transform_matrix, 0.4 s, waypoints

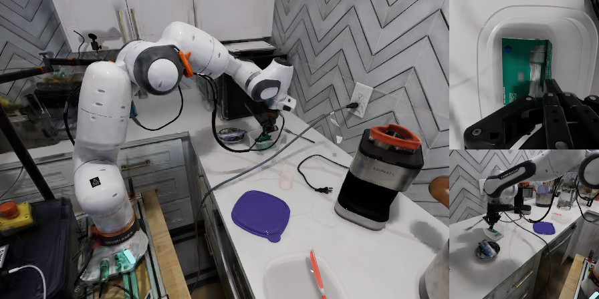R 660 142 66, 2 22 -98, 4 97 22, 2. Camera 120 -563 592, 35 74 -57, 90 -44 -2
matrix: -0.999 0.037 0.020 0.660 0.041 0.975 0.220 0.142 -0.011 0.220 -0.975 0.066; gripper: 0.002

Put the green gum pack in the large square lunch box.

matrix: -1.000 -0.007 -0.008 0.648 -0.008 0.976 0.217 0.117 0.006 0.217 -0.976 0.203; gripper: 0.001
